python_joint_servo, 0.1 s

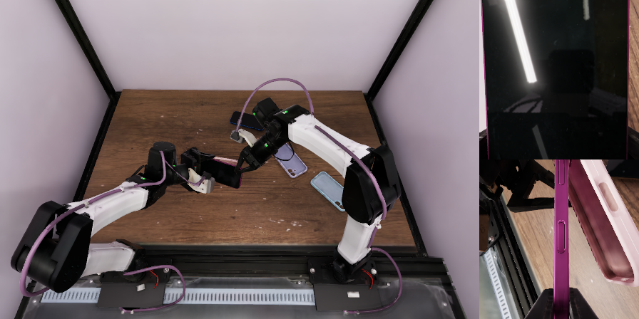R joints 34 105 88 -60 -43 -11, 257 4 165, -23 65 -72, 68 -42 -60, 8. L joints -23 74 29 11 30 82, 288 97 121, 48 -73 -49, -60 13 -79, 75. Camera -148 4 845, 54 0 -84, 1 -100 1
right.servo_j([0.589, 1.828, 1.534, -1.048, -0.745, -0.187])
right.gripper.move(0.008)
left.servo_j([-0.393, 1.288, 0.508, 0.187, 0.530, 1.434])
left.gripper.move(0.075)

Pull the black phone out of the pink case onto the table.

right.servo_j([0.586, 1.687, 1.432, -1.072, -0.727, -0.189])
right.gripper.move(0.000)
left.servo_j([-0.286, 1.279, 0.511, 0.106, 0.605, 1.513])
left.gripper.move(0.070)
